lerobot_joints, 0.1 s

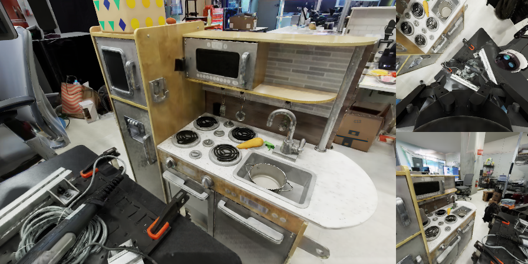R joints -205 -117 115 -89 -89 18, 333 -3 565, 2 0 -100, -67 -74 -2, 85. Camera 260 -327 581, 64 54 -55, 63 -77 -3
{"j1.pos": -204.5, "j2.pos": -116.8, "j3.pos": 115.0, "j4.pos": -89.2, "j5.pos": -89.5, "j6.pos": 17.7, "grip.pos": 100}

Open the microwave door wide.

{"j1.pos": -204.2, "j2.pos": -115.5, "j3.pos": 114.4, "j4.pos": -90.9, "j5.pos": -89.4, "j6.pos": 17.5, "grip.pos": 100}
